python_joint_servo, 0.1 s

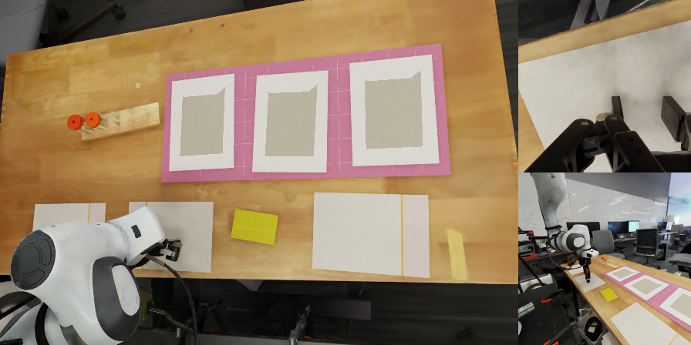R joints 20 18 6 -151 -2 171 40, 383 195 19, 1 5 -100, 23 97 5, 36. Camera 425 -196 706, 15 26 -95, 2 -96 -26
arm.servo_j([0.345, 0.323, 0.098, -2.630, -0.036, 2.988, 0.696])
arm.gripper.move(0.036)

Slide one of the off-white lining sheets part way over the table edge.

arm.servo_j([0.349, 0.260, 0.111, -2.606, -0.022, 2.898, 0.701])
